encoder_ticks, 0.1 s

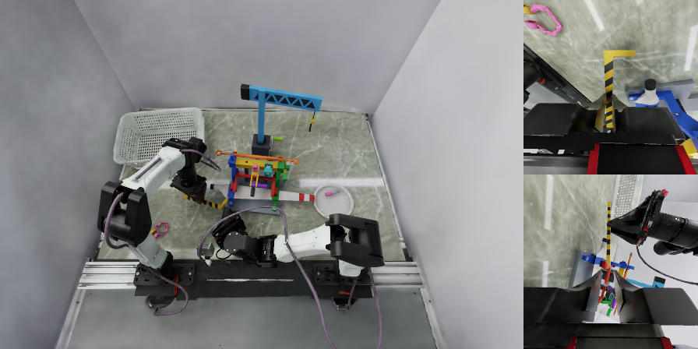R joints 84 98 47 24 39 -70, 173 96 135, 69 63 -36, 29 21 93, 25. L joints -18 96 74 -75 -4 -81, 242 202 103, -10 10 -99, 88 -46 -13, 14. Camera -150 -2 952, 50 -2 -86, 0 -100 2
3004,3160,2580,2322,2486,1249,25,1838,3141,2888,1196,1999,1126,14

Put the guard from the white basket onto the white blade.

2995,3176,2588,2338,2481,1236,26,1838,3141,2888,1196,1999,1126,0
